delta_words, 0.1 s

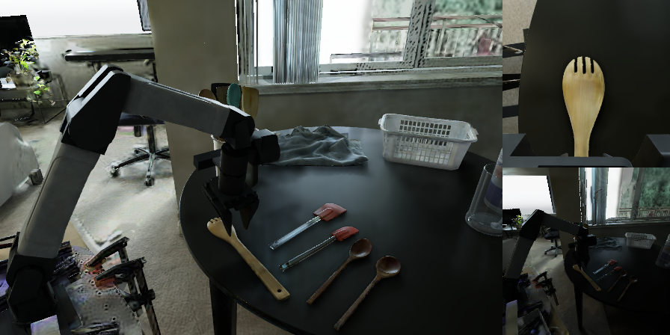R -40 468 614, -14 97 20, 84 1 55, 41. Camera 518, -1 46 89, 100 2 0

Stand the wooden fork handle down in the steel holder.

R left 4 down 26 near 1 cw 1 tipleft 1 close 1
